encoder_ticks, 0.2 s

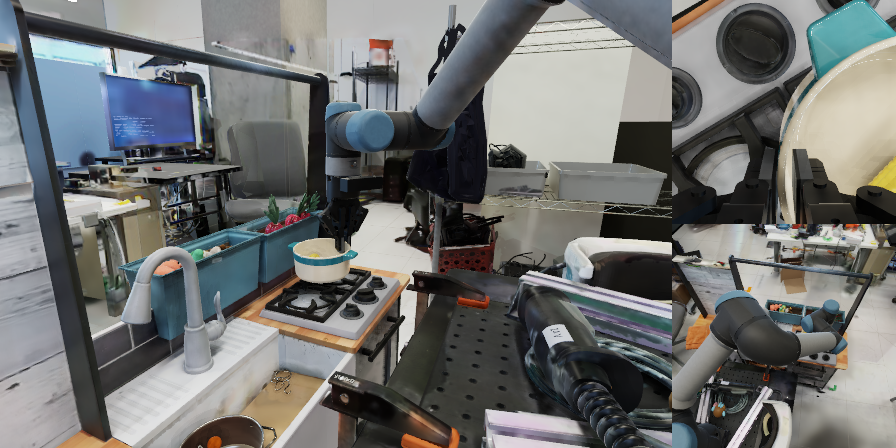R joints -222 -36 74 -128 -90 -194, 650 -397 241, -1 1 -100, 47 88 1, 7. Camera 274 355 502, 45 -86 -25, -89 -46 0
-474,1640,2890,596,1028,-154,7

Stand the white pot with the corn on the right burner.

-521,1665,2849,608,1043,-10,0
